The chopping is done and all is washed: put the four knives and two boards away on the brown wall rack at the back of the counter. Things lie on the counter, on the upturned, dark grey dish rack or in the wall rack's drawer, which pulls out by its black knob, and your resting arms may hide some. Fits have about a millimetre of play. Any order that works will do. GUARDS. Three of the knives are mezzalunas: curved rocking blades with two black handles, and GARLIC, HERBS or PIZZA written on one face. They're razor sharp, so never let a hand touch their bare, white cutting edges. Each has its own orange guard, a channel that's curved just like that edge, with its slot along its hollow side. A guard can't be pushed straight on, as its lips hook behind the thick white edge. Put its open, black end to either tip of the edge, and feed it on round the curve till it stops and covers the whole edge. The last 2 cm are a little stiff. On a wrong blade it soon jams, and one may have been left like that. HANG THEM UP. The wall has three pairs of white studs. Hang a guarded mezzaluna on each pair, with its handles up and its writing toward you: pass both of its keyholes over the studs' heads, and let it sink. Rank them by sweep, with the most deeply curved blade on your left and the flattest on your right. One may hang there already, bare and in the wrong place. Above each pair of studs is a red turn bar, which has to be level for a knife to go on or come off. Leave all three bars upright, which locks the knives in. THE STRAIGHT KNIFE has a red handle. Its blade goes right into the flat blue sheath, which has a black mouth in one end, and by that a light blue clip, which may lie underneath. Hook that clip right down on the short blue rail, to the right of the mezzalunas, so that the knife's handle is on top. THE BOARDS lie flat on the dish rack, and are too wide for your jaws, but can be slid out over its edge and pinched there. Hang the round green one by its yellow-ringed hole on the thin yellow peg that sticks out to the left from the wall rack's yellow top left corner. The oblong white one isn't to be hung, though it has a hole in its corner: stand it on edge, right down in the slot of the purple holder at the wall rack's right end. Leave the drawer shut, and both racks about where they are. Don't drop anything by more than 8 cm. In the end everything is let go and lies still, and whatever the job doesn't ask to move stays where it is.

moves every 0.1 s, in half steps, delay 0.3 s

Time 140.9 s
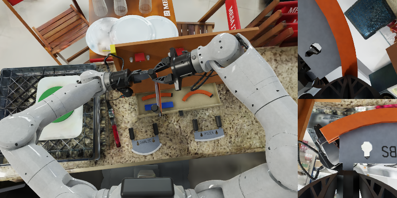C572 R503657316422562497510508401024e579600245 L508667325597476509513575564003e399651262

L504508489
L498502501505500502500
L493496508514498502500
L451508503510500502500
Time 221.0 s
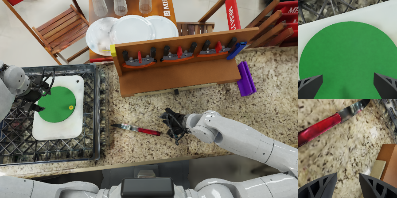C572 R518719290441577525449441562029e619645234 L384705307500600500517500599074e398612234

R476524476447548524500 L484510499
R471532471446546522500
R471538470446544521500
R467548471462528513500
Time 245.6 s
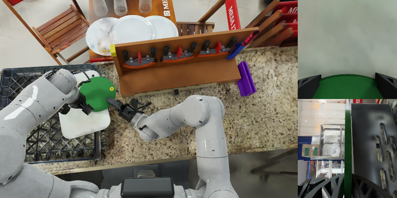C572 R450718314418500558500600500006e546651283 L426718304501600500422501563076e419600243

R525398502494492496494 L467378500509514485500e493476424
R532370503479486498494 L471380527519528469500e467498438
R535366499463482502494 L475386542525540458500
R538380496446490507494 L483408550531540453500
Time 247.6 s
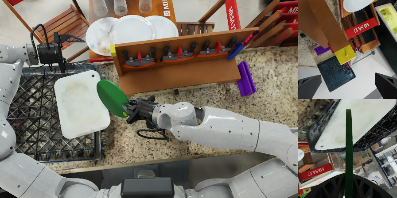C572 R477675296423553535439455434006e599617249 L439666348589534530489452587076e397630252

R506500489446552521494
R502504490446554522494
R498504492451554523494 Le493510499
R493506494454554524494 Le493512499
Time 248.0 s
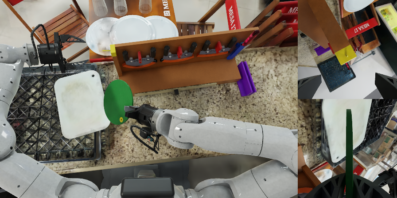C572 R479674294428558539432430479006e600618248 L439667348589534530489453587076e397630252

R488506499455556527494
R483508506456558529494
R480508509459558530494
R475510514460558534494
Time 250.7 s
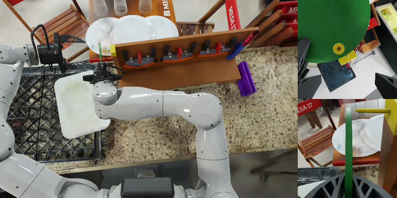C572 R449690341476556579597520515006e543643281 L439667348589534530489453587076e396631251

R505492506
R503496503
R503496501
R501496502
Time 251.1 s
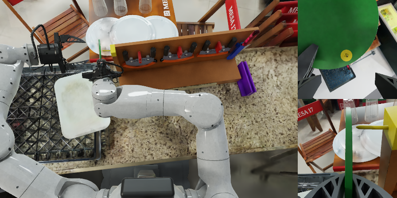C572 R450687343477555580597520515006e543641281 L439667348589534530489453587076e396631251

R502496504
R502496504
R502496504
hold
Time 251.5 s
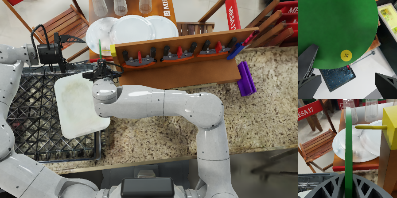C572 R450687343476555580597520515006e543641281 L439667348589534530489453587076e396631251

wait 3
R502500499
R504500500
R506502499
R509502500
R514504502
R521506502
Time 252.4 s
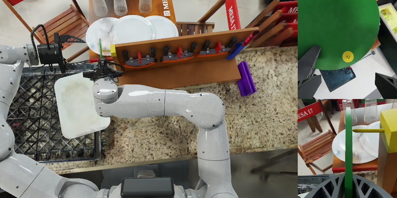C572 R451686343477554581597520514006e544641281 L439667348589534530489453587076e396631251

R516504501
R504502500
hold
hold
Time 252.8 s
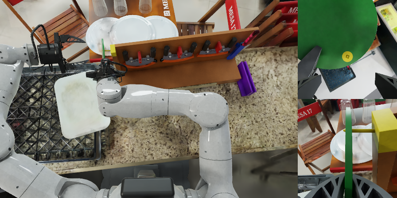C572 R453687344476554581597520515006e546641282 L439667348589534530489453587076e396631251

R512504501502498495494
R521506503501498488494
R526506504502500481494
R526504504503502479494
R523504503503500479494
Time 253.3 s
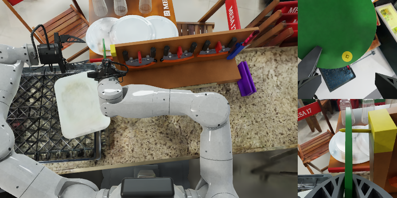C572 R455687344477554581597518515006e547641281 L439667348589534530489453587076e396631251

R521504503502500479494
R514502502501502488494e490480493
Re493486494
hold
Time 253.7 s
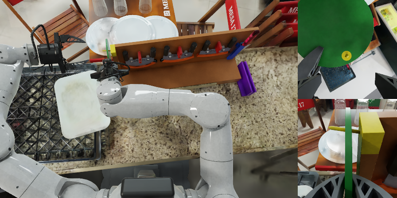C572 R460688344485555582599503516006e547638281 L439667348589534530489453587076e396631251

hold
hold
R500500500500500500514 L458490486498484501500
L417480472499470503500
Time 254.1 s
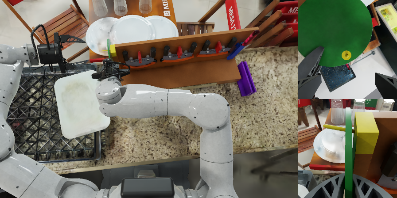C572 R461688345487555582599500516006e546636280 L439667348589534530489453587076e396631251

L388466462503452501500
R499504498498500501493 L383460457502442499500
R500502496498500501504e495484494 L393450455505446497500
R500502496500500500506e495482494 L439452473509468496500
R500496496501500497505 L445454477512472497500
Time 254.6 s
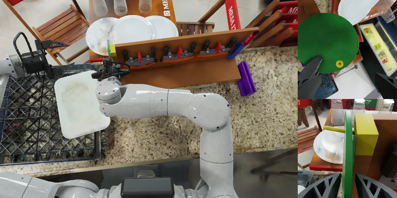C572 R461688345487555582599500515017e546636280 L421666343576539552466455583076e387629233

R500502496 L449472480506474499500
R503488477 L445464477507480497500
R507474457 L433466474505480497500
R507456435 L455480483503488501500
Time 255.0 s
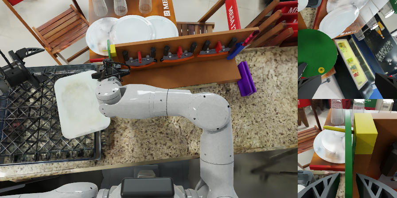C572 R461687344487555582599501515020e546633279 L405662337559537572445454569076e381635212

R512446420e515438471 L486490493
R511464424507472490500e545436468
R519482436514446478500
R527510453518438472506
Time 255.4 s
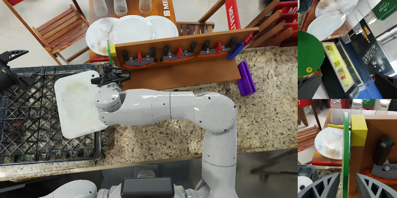C572 R463681334488556582599501514020e549629277 L396658333552535578437453562076e382632204

R521514464522434472506
R523524469527436472505
R524524476530438475500
R523532474535440475500
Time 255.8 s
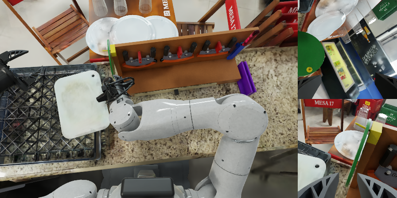C572 R464677323467550580588486545023e560620272 L396657333552535578437453562076e382632204

R523532478539444480500
R520538476541446483500
R521538479543448484500e546524490
R521544479549450486505e535530499
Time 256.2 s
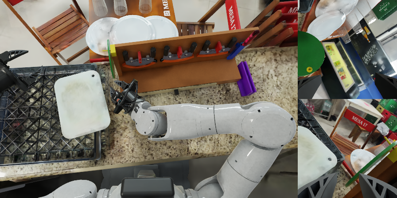C572 R466681316436539566548453574027e577620267 L396657333552535578437453562076e382632204

R519546480551452492505
R516554482552454494505
R515556484556458496500
R511568482558460502500
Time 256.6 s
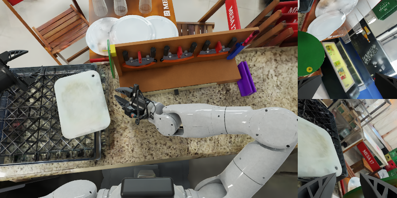C572 R468687311415524546512422562030e585624266 L396657333552535578437453562076e382632204

R506576480558462506500e483582543
R494602477547470507500e472606548
R481618478538480507500
R451602481519490502500
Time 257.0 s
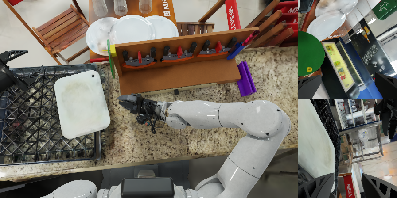C572 R470697305403507522498403522033e582634272 L396657333552535578437453562076e382632204

R432580492
R420536497
R418512503e454538510
R424498507e461530507
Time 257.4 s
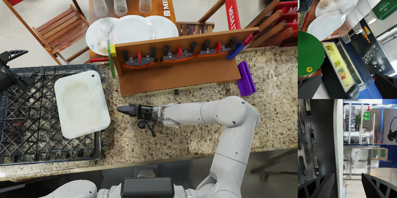C572 R463717302401500511500400500033e573653280 L396657333552535578437453562076e382632204

R434498506
R446500503
R454500501
R475502503
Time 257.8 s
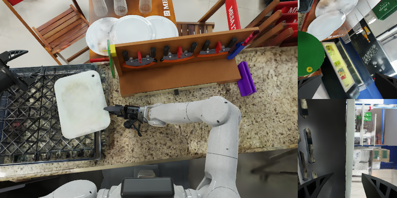C572 R448720303401500510500400500033e563660283 L396657333552535578437453562076e382632204

R491500500
hold
hold
hold
